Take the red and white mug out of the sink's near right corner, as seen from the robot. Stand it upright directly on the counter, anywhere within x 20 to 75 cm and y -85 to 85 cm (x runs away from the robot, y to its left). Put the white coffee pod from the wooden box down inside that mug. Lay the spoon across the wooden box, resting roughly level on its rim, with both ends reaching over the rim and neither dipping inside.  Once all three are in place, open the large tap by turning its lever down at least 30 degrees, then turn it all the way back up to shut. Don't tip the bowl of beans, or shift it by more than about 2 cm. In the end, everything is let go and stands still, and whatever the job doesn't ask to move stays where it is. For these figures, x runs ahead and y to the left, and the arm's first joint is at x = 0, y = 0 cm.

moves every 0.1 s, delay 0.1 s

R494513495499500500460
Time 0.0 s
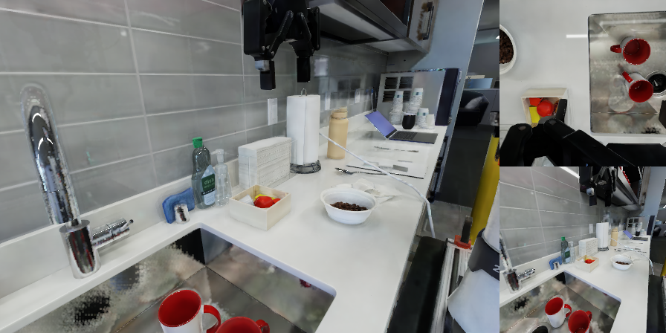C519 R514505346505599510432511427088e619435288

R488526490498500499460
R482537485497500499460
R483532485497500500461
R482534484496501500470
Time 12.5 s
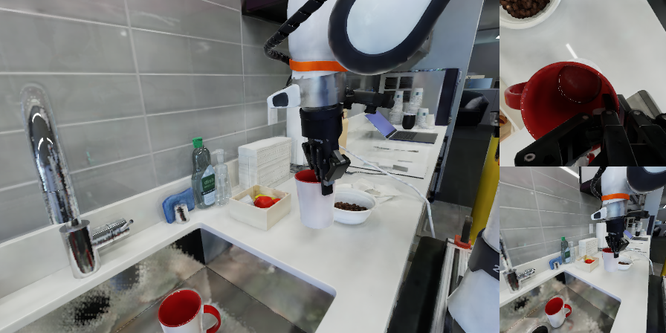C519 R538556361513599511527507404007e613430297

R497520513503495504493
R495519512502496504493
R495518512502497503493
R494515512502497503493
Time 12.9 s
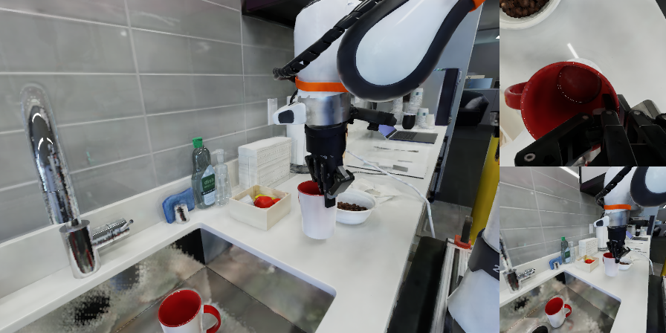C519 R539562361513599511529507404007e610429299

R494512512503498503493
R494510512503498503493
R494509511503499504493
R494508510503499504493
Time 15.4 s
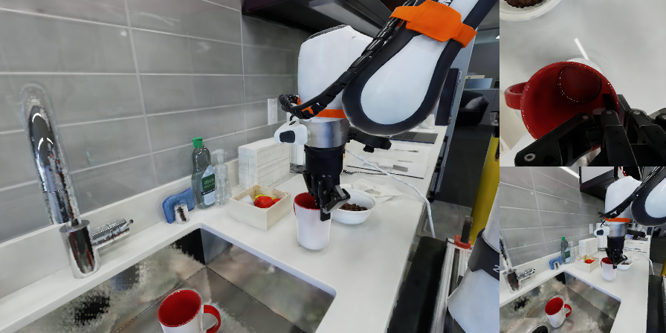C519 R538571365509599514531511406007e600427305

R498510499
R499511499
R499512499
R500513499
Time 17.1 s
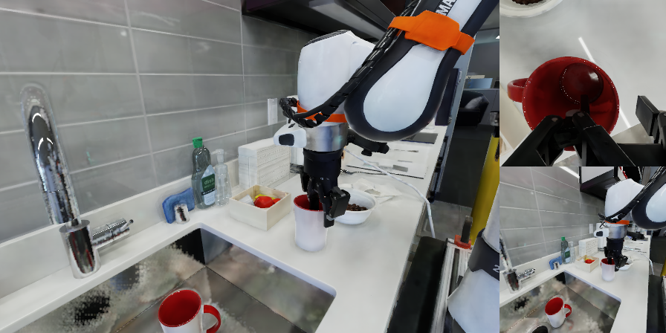C519 R537572366508598516531513406050e598426306

hold
hold
hold
hold
hold
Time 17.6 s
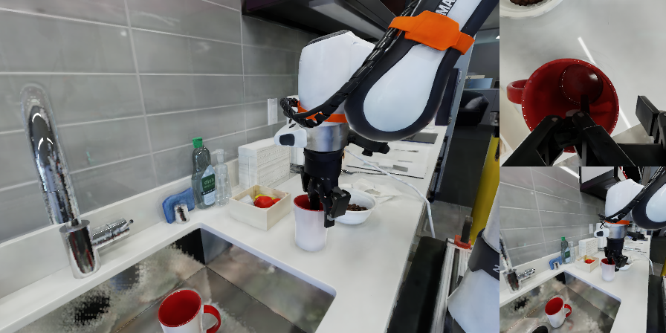C519 R537572366508598516531513406050e598426306

hold
hold
hold
R500478499
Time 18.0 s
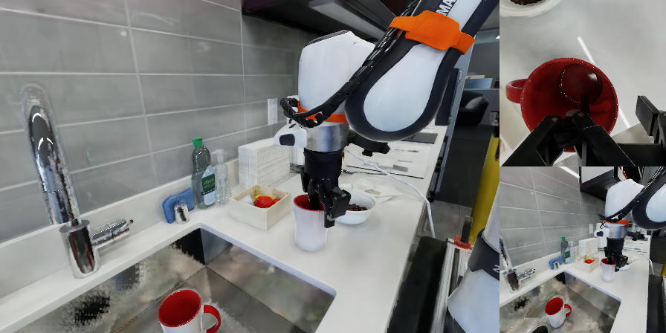C519 R537572366507598516532513406050e600427305

R500456499
R494441506502498502500
R487434513505495506500
R480452522507491510500
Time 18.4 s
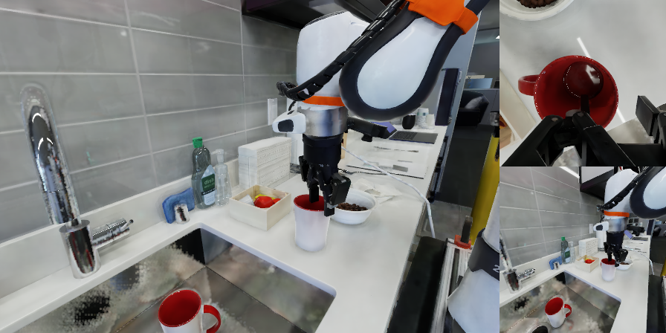C519 R535561368506598517534514407050e607428301

R476474528508489512500
R481491522506491509500
R479503527507490510500
R476508533508488511500
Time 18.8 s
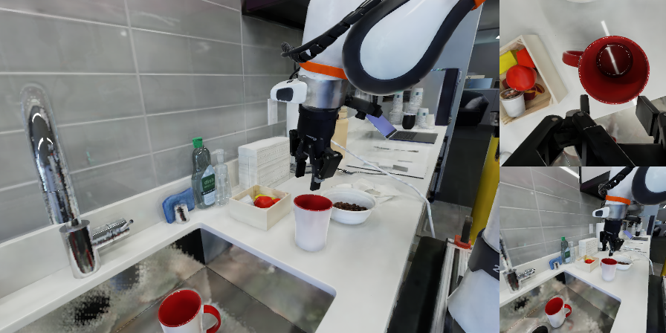C519 R528553374492597524541525412050e612430298

R482509529507491508500
R480511532507490508500
R475511536508488510500
R479510531507490508500
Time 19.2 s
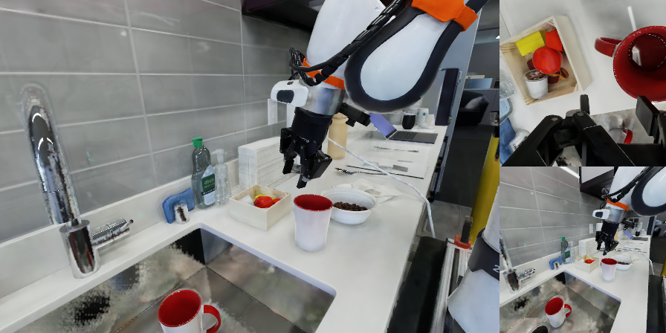C519 R521554382477593530547538420050e606428304

R478513533507490508500
R473514536507489509500
R475512533506490508500
R473519534505491507500
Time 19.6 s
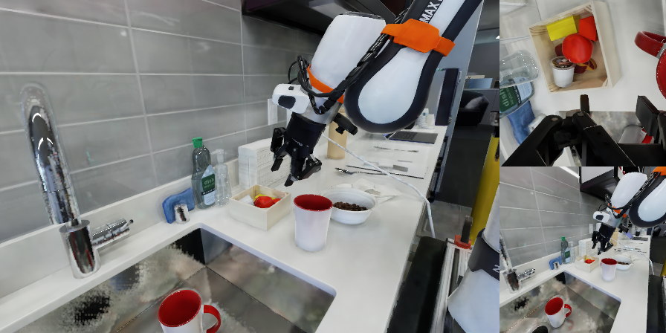C519 R515556390465587534550548429050e595426314

R470524535505491507500
R468527534505491507500
R473525527503494506500
R475526522501496504500
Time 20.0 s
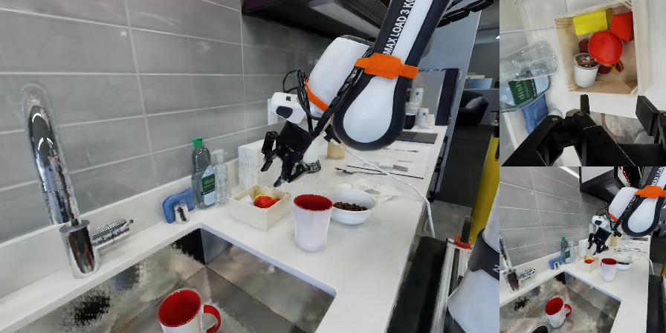C519 R509561398456583536553556436050e584427327

R478524518500498503500
R480521516
R482519514
R483517512
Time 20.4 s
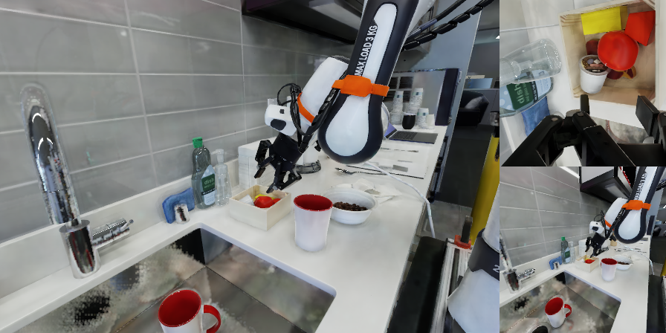C519 R506567402455582535554556437050e577430337

R484514509
R484513507500500502500
R485511506
R486511506
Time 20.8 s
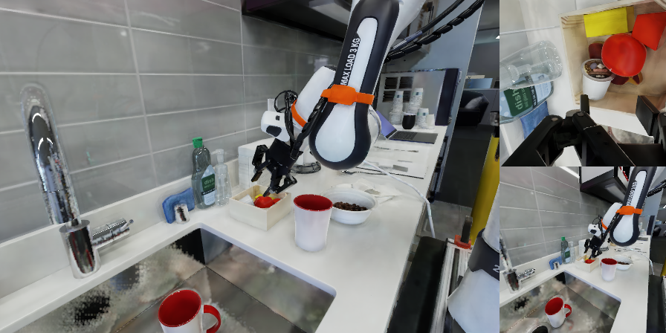C519 R503570403454582535554557438050e573432342

R487511506
R489508505
R490506504
R491504503
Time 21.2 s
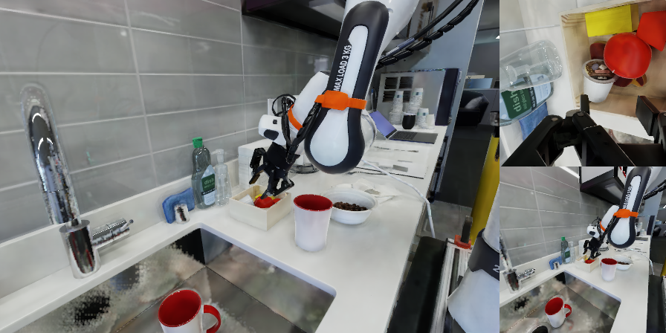C519 R502572404454582535554557438050e571434344

R492503502
R493503502
R493503502
R494503501
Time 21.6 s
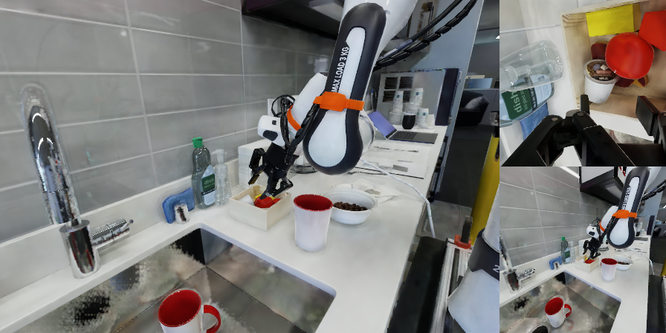C519 R502572405454581535553557438050e571434345

R495502501
R497501500
hold
hold
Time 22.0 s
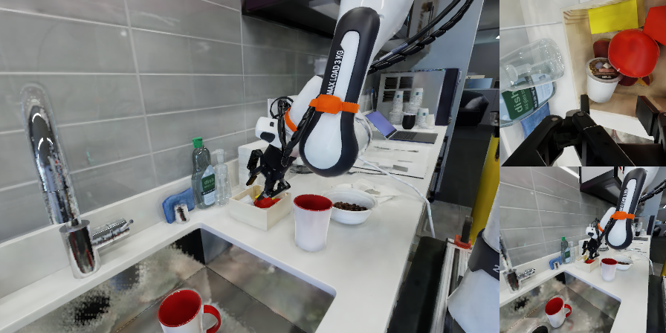C519 R500573405453581535553557437050e569435346

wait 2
R496507503501499501500
R491515507500499502500
R488521509
R486525510499499502500
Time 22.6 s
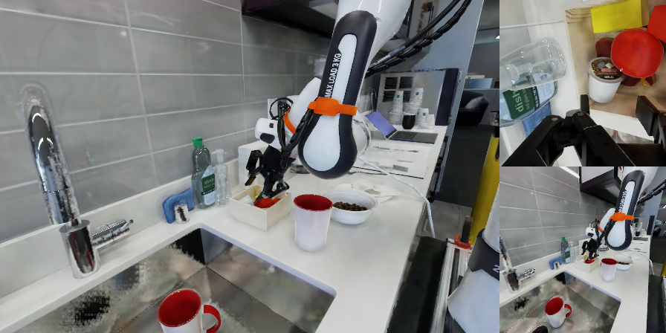C519 R499574406452580535552558438050e568437349

R487522510
R488519509
R490516508
R491513506
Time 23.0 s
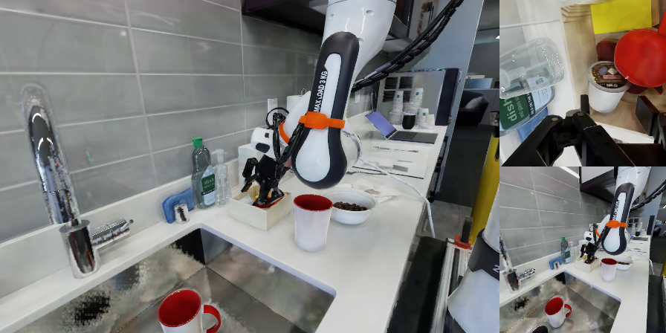C519 R496580408451580534552558438050e564441354

R494509504
R494508504
R494508503
R494508504
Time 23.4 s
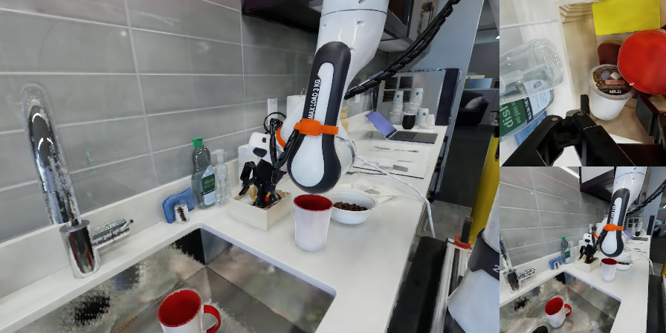C519 R494582409451580534552559438050e562444357

R494508503
R496506503
R498504502e499505506
R499502501
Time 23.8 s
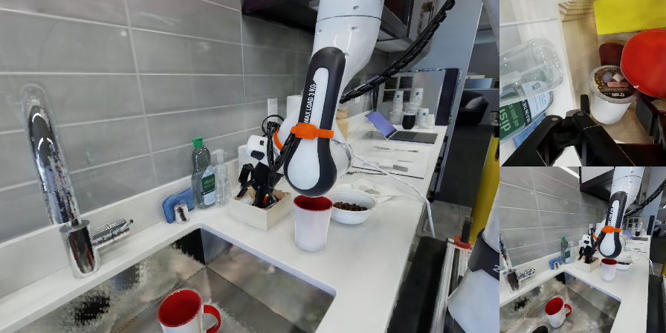C519 R493584410451580534552559438050e560445358

hold
hold
R501501502
R502500502
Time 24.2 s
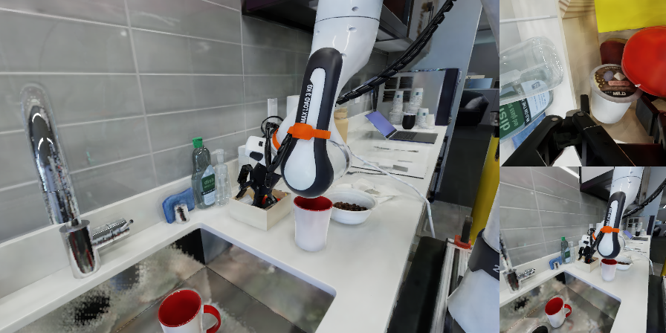C519 R492584410451580534552559438050e560446358

hold
hold
hold
hold
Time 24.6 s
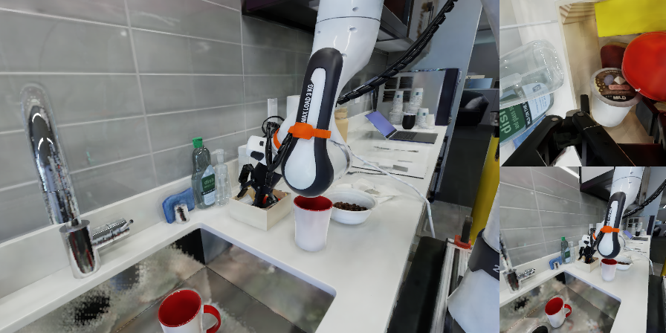C519 R493584410451580534552559438050e561446359

hold
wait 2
R500501500500499500460
R499501500500499500460
R499501500500500500460
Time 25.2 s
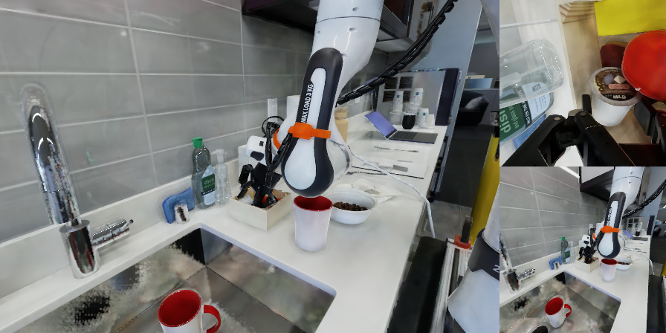C519 R493584410451580534552559438037e561446359

R499500500500500501463
R499500499500500501465
R500500499500500501465
R500500499500500500465
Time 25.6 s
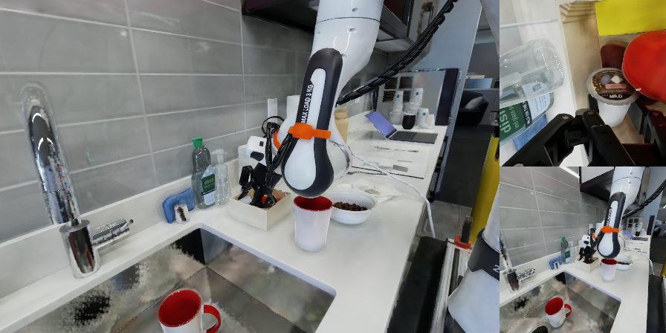C519 R493584410450580535552559438035e561446359

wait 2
R505482496
R509463493
R517445488498502499490
R525432483496505497490
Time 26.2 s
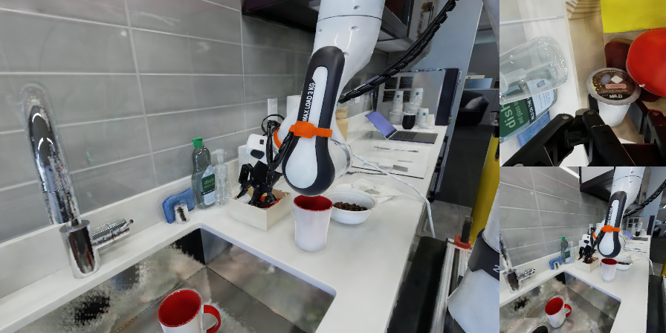C519 R492580410449579534551560439035e565442355

R533431477492512493490
R540437473491518490490
R536454477492515490490
R538463476495518490490
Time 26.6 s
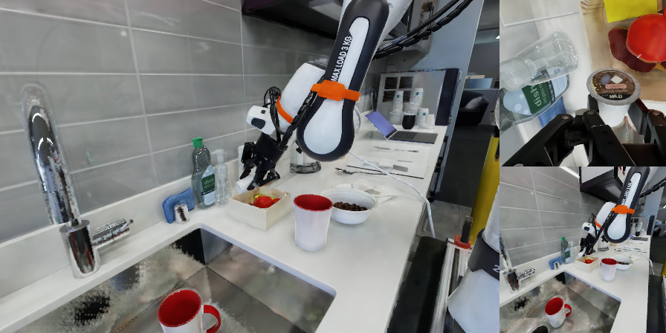C519 R497563405455584532548552429035e576432341

R531476484492513492490e544484456
R530475481489515492490e554488460
R530474473485517493490e562491463
R534474465481520492490e569494463
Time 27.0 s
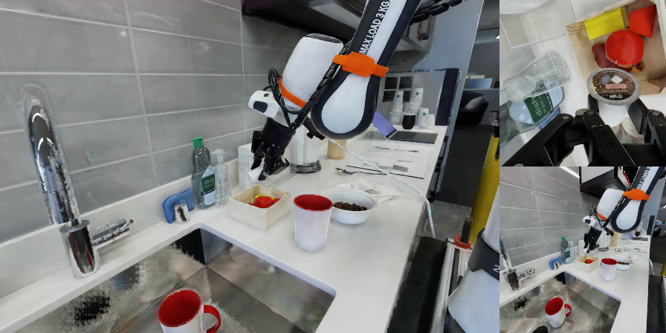C519 R505558404468588534541545421035e586427327

R537476455480521492490
R540480452481521493490
R543487451481522493490
R544493451482523493490
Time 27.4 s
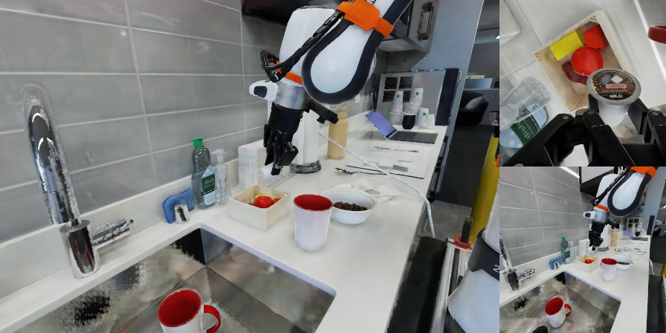C519 R516553395483596523528527408035e599426319

R530495460486517496490
R526495462488515497490
R525496465488515497490
R525496466488515496490
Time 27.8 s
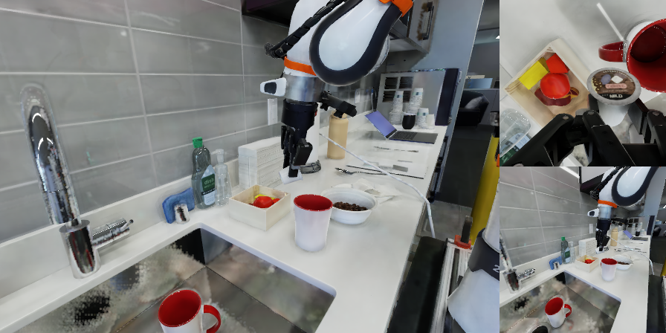C519 R525553387492599515514516402035e607427314

R519496472491511497490
R516498475492510498490
R514501477493509499490
R513503478493509499490
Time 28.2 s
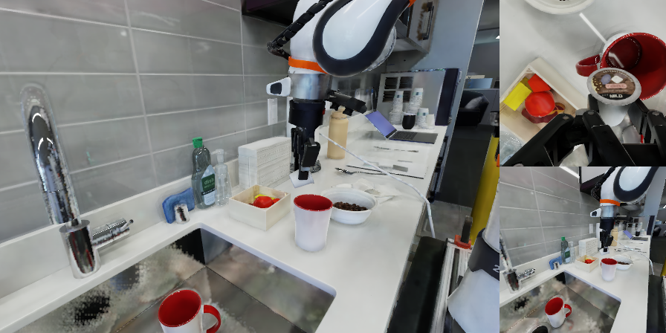C519 R529553382496600509506509401035e610427313

R512503479493508499490
R511502480494507499490
R510501481494506499490
R510500481494506499490
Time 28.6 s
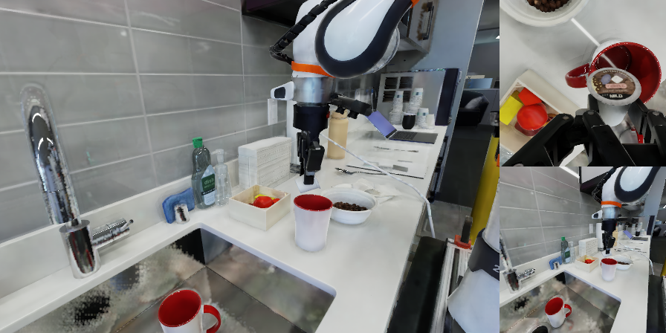C519 R532555380498600506502506400035e610427312

R510500481494507499490
R508499483495506500490
R505498485496505500490
R504496486496504501490
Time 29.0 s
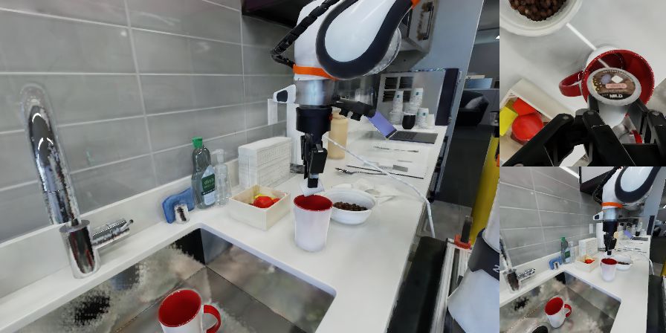C519 R533556378500600504499504400035e610427312

R503496487496503501490
R503496487497503501490
R503496488497503501490
R502496489497502501490
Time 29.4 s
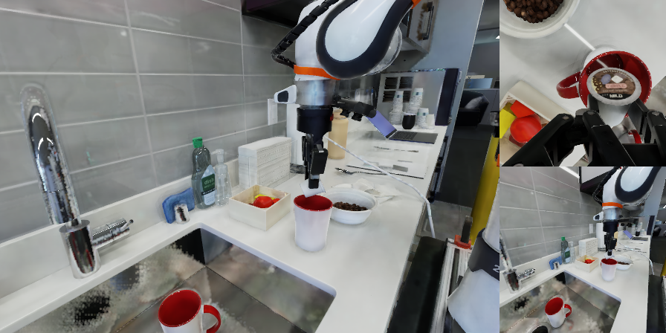C519 R534556377500600502497502400035e611428312

R501496492
R501498496
hold
hold
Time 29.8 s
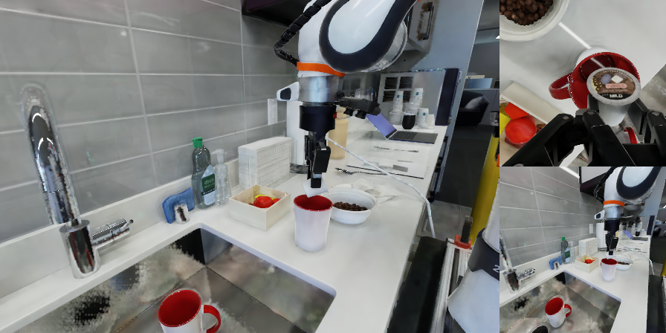C519 R534555375499600501496501400035e613428310

hold
hold
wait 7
R499500502
R498500502
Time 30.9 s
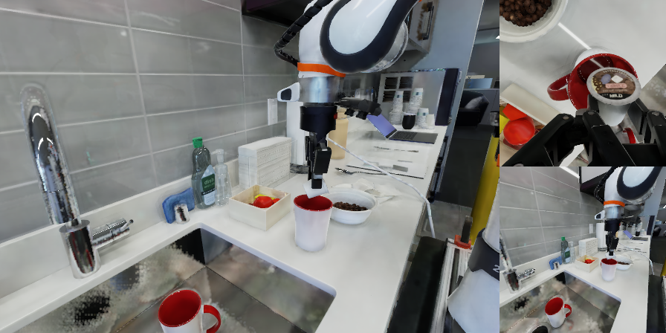C519 R535556375499600500496500400035e613428310

R498499502
R498499502
R498499501
hold
R499510501
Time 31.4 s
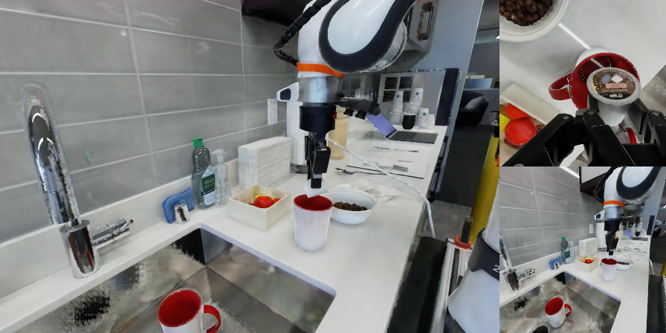C519 R534555375499600500496500400035e612428311

R499520501
R499529501
R499536500
R500537499
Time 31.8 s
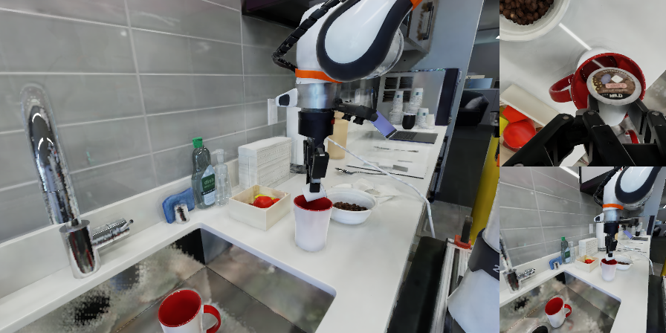C519 R534561376500600501496501400035e608427314

R500533498
R500528498
R499519498
R499515497
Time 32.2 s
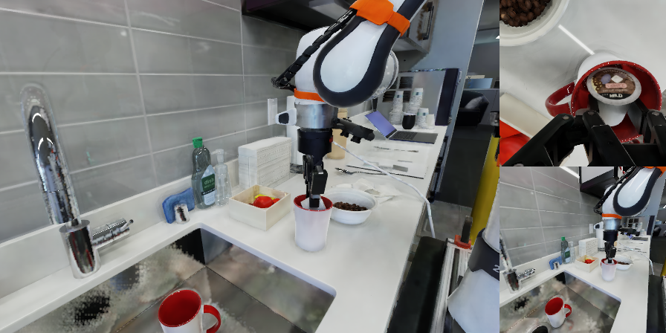C519 R534569376501600500496500400035e600426318

R499513497
R499512497
R500513497
R500513496
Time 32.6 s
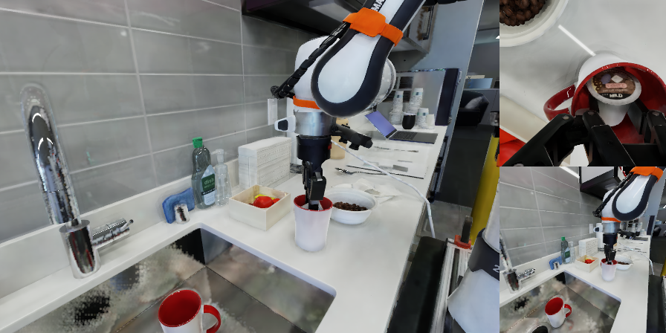C519 R534572376501600500496500400035e596426321

R500513496
R500511496
R501507496
R501505496
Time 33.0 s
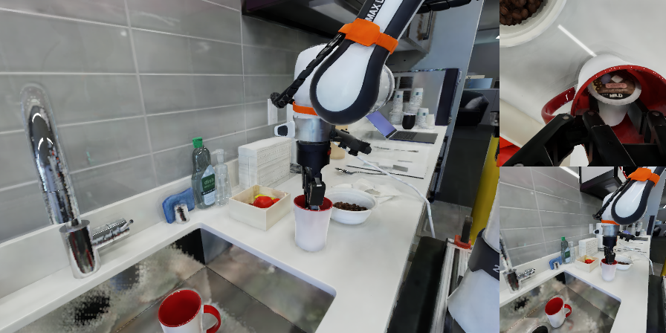C519 R534575376501600500496500400035e594426323

R500502497
R500502497
R500501497
R500501496
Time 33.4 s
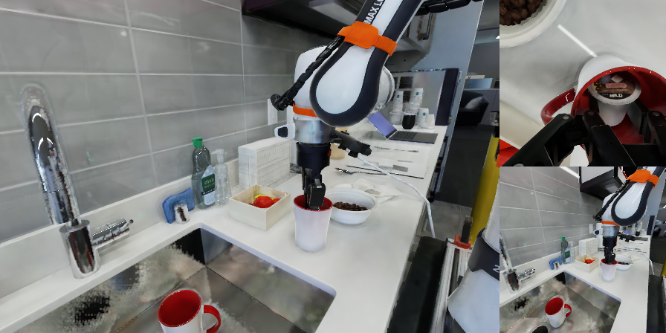C519 R534575376500600500496500400035e593426323

R501501496
R500500497
hold
R500498499
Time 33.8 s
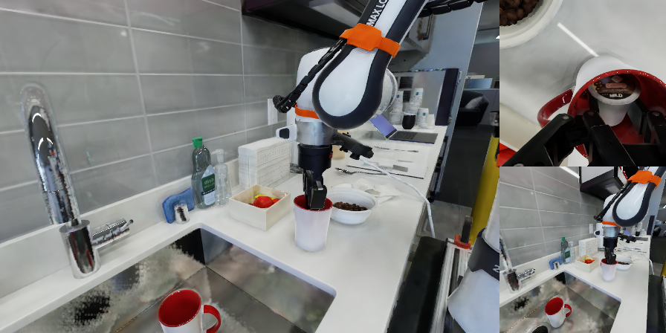C519 R534576375499600500496500400035e593426323

R500498500
R500498500
R500498500
R500498500
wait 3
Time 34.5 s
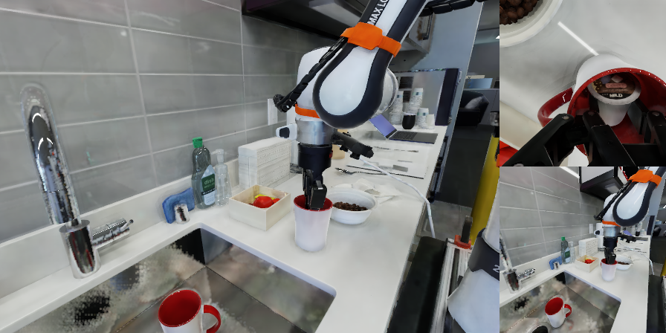C519 R534575376499600501496501400035e594426323

R501500499500500499514
R501500500500500499506
R500500500500500499506
hold
